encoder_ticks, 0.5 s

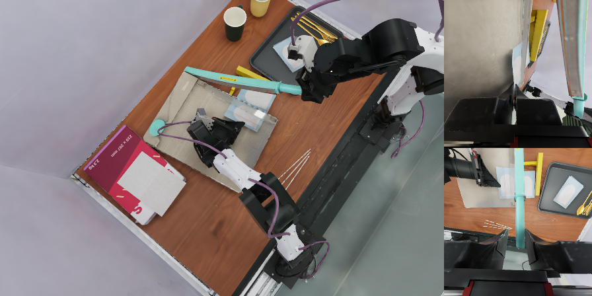R joints 45 104 126 -86 15 31, 282 -64 291, 49 11 -87, 18 -98 -3, 40. L joints -12 123 78 -11 52 -41, 403 59 60, 16 -84 -51, 9 -50 86, 1. Camera 268 330 954, 14 -18 -97, -78 -62 0
2557,3229,3480,1074,2224,2403,40,1906,3450,2937,1927,2642,1584,1

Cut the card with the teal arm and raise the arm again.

2597,3150,3420,1074,2280,2456,41,1918,3442,2929,1914,2648,1599,0
